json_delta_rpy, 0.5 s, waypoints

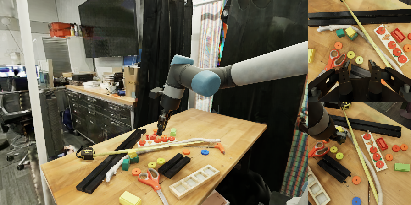R 501 61 159, 26 12 -96, 44 -90 0, 42. Camera 80 514 437, 69 -68 -25, -70 -71 -2

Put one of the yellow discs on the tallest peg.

{"arm": {"position": {"x": 3.9, "y": 3.9, "z": -44.0}, "rotation": {"roll": 0.3, "pitch": -0.4, "yaw": 3.1}}}
